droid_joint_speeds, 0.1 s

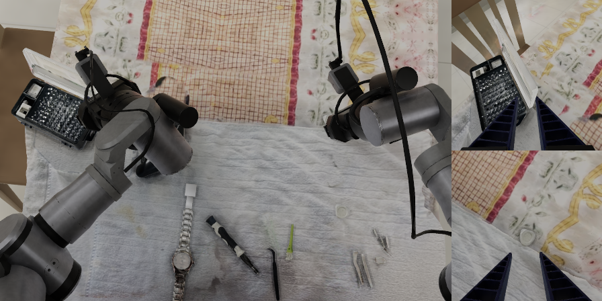R joints -67 -44 61 -57 -78 55 -98, 545 -203 59, 33 22 -92, 56 -83 0, 43. L joints -48 24 -36 -73 -8 92 10, 536 293 103, 50 60 -62, 70 -70 -12, 28. Camera 147 -8 1104, 29 3 -96, 10 -100 0

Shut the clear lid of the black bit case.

[0.00, 0.00, 0.00, 0.00, 0.00, 0.00, 0.00, 0.58, 0.02, -0.08, 0.10, 0.03, -0.08, -0.02, 0.10, 0.74]
